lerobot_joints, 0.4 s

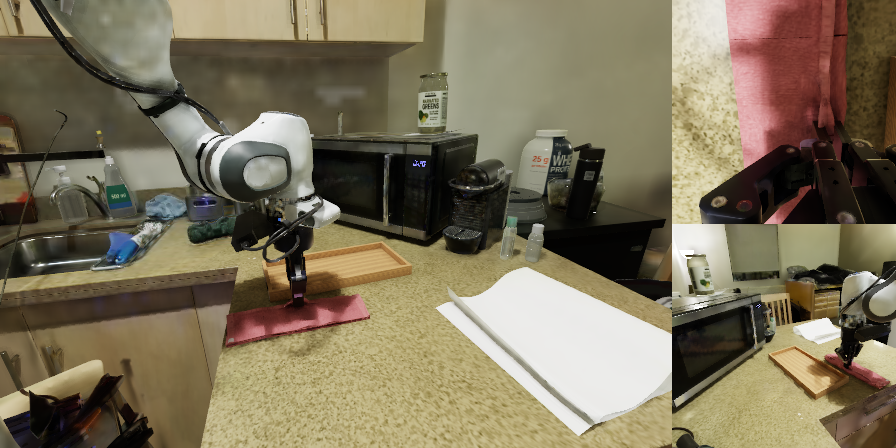R joints -6 3 8 -145 -1 148 32, 459 18 31, -1 0 -100, 48 88 0, 9. Camera 165 -434 375, 62 71 -33, 74 -67 -3
{"j1.pos": -5.7, "j2.pos": 3.2, "j3.pos": 7.8, "j4.pos": -144.9, "j5.pos": -0.6, "j6.pos": 147.9, "j7.pos": 32.2, "grip.pos": 10}

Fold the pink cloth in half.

{"j1.pos": -5.8, "j2.pos": 4.5, "j3.pos": 7.6, "j4.pos": -142.6, "j5.pos": -1.6, "j6.pos": 147.4, "j7.pos": 33.9, "grip.pos": 34}
